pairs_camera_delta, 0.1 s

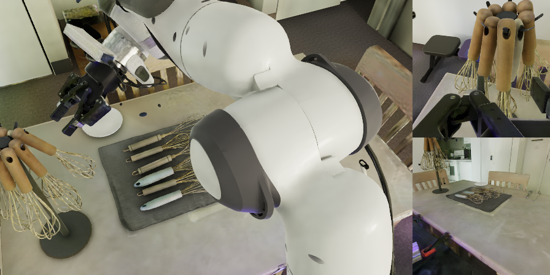R -300 -29 758, -64 76 -4, -65 -52 55, 55. Camera 958, 0 -63 -77

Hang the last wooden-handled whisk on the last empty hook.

position x=+21 y=-36 z=-16 rotation rx=+0.5 ry=-0.4 rz=-0.9 grip=+5
